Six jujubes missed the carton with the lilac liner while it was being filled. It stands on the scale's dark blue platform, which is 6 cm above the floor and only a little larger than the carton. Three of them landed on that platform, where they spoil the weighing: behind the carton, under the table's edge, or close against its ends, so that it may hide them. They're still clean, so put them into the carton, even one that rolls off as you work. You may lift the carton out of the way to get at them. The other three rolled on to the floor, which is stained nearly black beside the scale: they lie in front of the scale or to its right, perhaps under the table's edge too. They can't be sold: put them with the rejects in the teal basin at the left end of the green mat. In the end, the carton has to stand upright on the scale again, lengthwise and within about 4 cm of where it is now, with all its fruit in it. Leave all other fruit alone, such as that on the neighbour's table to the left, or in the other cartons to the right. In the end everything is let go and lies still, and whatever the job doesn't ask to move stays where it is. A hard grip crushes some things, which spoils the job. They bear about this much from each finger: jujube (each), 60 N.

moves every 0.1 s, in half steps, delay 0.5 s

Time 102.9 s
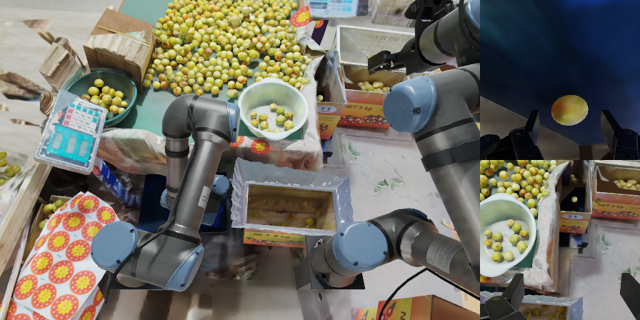C560 R597632388500586551600500500088 L445816394446577533448500414061

L498506501500500500460
L500502500500502500460
L500502500500502500460
L499502498500500500460
L499502498500498500463
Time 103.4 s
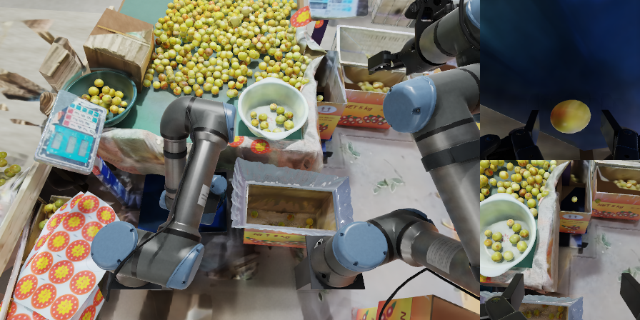C560 R597632388500586551600500500088 L443818395446577533448500414061

L499502498500500500463
L501502498499500502463
hold
hold
hold
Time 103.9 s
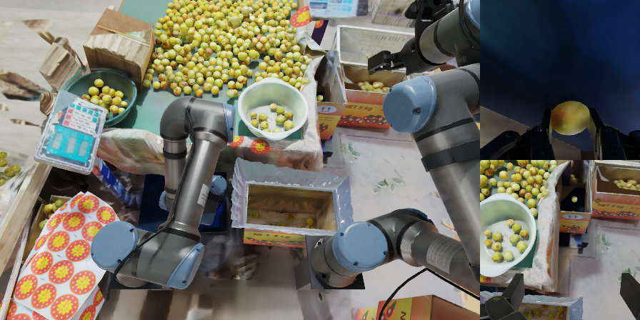C560 R597632388500586551600500500088 L443819395446577533448500415036

hold
L503490497
L508478494
L510468494
L509474496
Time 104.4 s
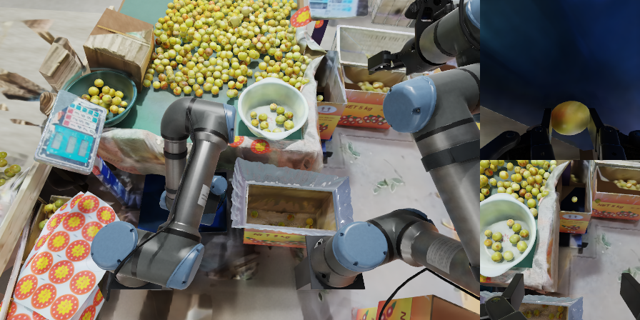C560 R597632388500586551600500500088 L443819395445577533448500414036

L504486499
L502496501
hold
hold
L512486489499500496490
L536456452494494486490
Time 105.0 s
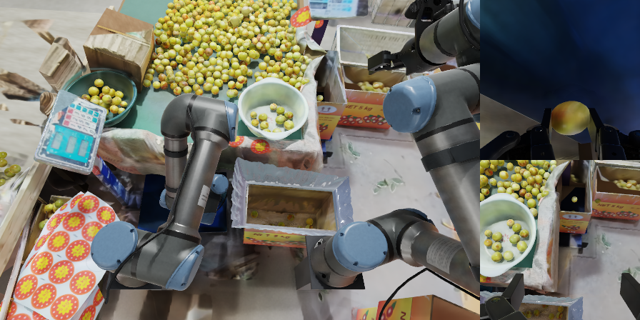C560 R597632388500586551600500500088 L444815394445577533448500414036

L561418397488486478490
L567394351482480474490
L554396339483478479490
L532426374487482486490
L514466437493492494490
L502492484
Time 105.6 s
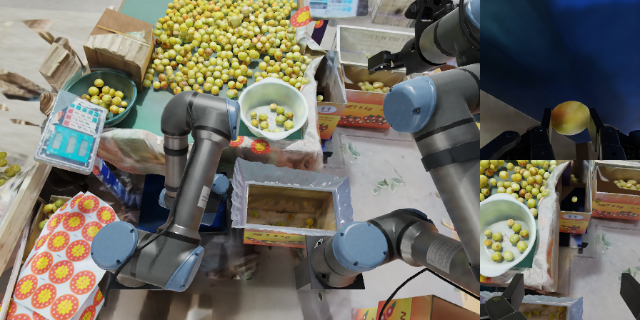C560 R597632388500586551600500500088 L448810388449581530450500413036

hold
hold
hold
hold
L513494504503498497490
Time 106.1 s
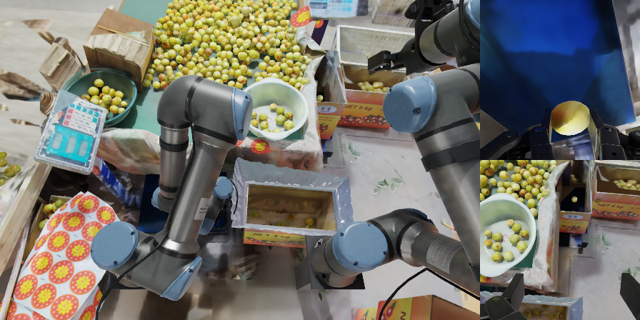C560 R597632388500586551600500500088 L457793362456589515461497408036

L551474512512496489490
L605444519521494479490
L653414517526494466490
L685390499527494458490
L697376473524492451490
L690370446518492451490
L665376431513494454490
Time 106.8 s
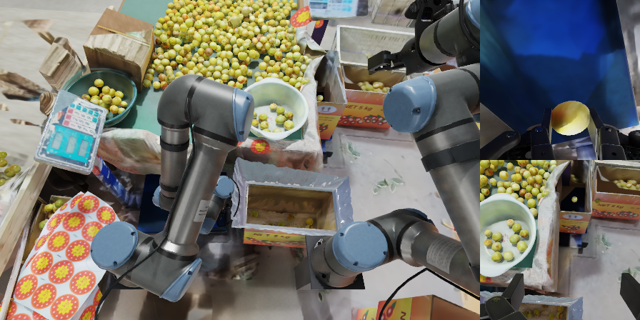C560 R597632388500586551600500500088 L462790364460590518462502407036

L628396430507496462490
L579432448503498476490
L534470474499498489490
L509494492
hold
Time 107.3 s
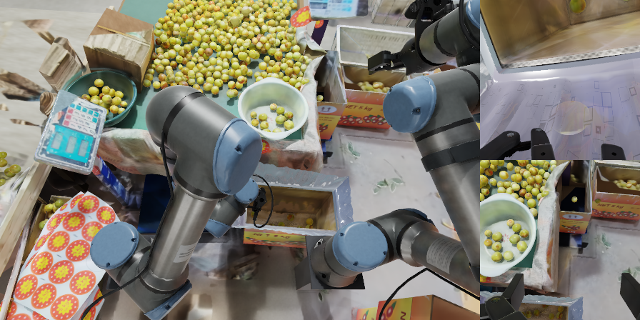C560 R597632388500586551600500500088 L503764359490594534474530408036

hold
hold
L506510502
L523534508493496502490
L546570513486488506490
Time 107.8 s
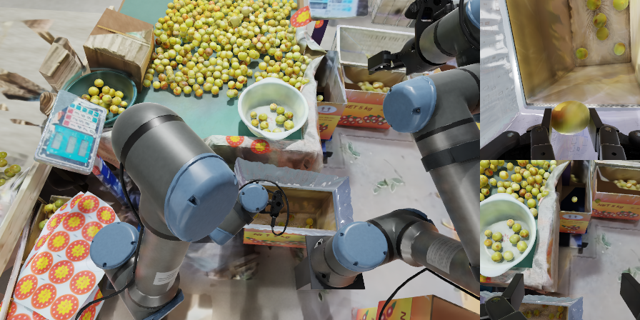C560 R597632388500586551600500500088 L517753351503593535480535409036

L564608516476482512490
L573640513473478515490
L573664506470474517490
L568680494469472520490
L554684484471470523490
L540676476474472524490
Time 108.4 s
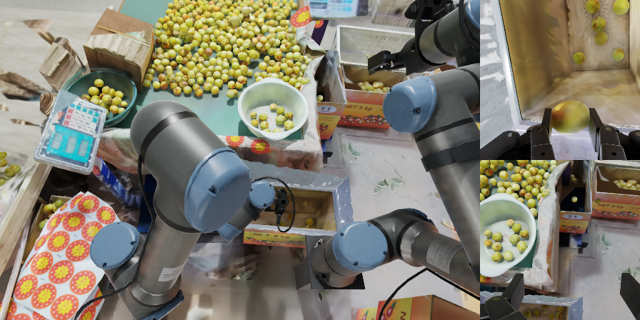C560 R597632388500586551600500500088 L522761353499595530484530406036

L525654472479476521490
L514622473485482517490
L505578481490488512490
L501536490496494505490
L499510496
